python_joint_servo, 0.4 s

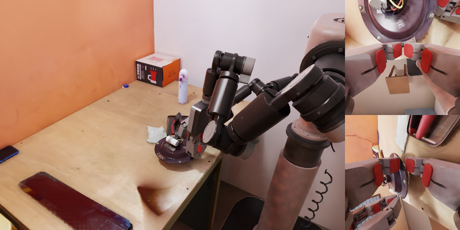R joints -87 116 -151 66 -24 -32 -75, 475 179 42, 49 71 -50, -29 -42 -86, 9. L joints -122 -92 150 -117 -28 129 -69, 356 257 55, 10 2 -99, -16 -99 -3, 7. Camera 9 976 752, 46 -71 -54, -84 -55 1
right.servo_j([-1.517, 2.026, -2.640, 1.145, -0.416, -0.552, -1.309])
right.gripper.move(0.009)
left.servo_j([-2.129, -1.603, 2.626, -2.043, -0.486, 2.253, -1.203])
left.gripper.move(0.007)

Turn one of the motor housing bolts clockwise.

left.servo_j([-2.176, -1.536, 2.656, -2.037, -0.563, 2.191, -0.691])
